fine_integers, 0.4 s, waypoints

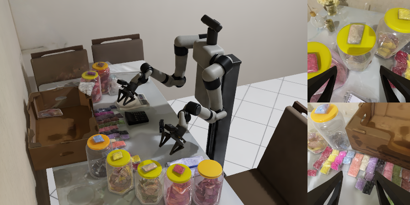R 521 -48 261, 71 37 -60, 39 -91 -11, 54. L 410 402 246, 74 31 -59, 38 -92 0, 73. Camera 858 1512 1342, -27 -78 -56, -95 33 0
52074,-4761,26149,-25460,-4546,-12388,5391,41014,40170,24592,-26041,-5198,-13193,7292

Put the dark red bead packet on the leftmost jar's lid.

52076,-4763,26149,-25454,-4545,-12391,5426,44974,28803,12780,-28057,-4913,-10254,7500
